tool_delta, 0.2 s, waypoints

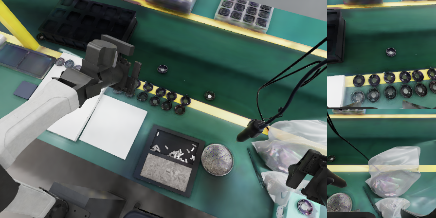R 348 535 61, 27 67 69, 93 0 -37, 73. L -128 611 380, 33 68 66, 89 0 -45, 73. Camera 762, 0 91 41, 100 0 0

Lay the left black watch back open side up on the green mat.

R500500500500500500501 L511512543498501502501
